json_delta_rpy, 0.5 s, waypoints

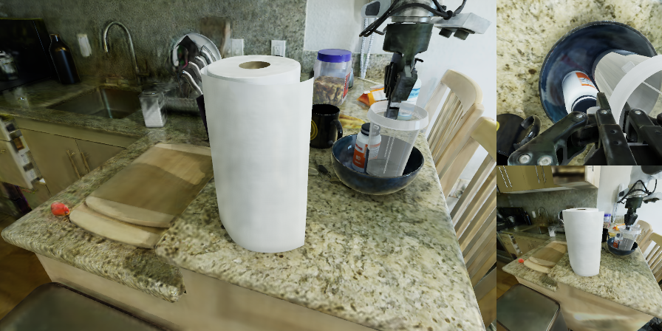R 535 7 153, -8 8 -99, -64 76 11, 12. Camera 272 575 383, 67 -51 -53, -62 -79 -2

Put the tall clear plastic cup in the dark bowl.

{"arm": {"position": {"x": 3.0, "y": -0.3, "z": -4.5}, "rotation": {"roll": 0.0, "pitch": -1.0, "yaw": 0.2}, "grip": 0.00}}
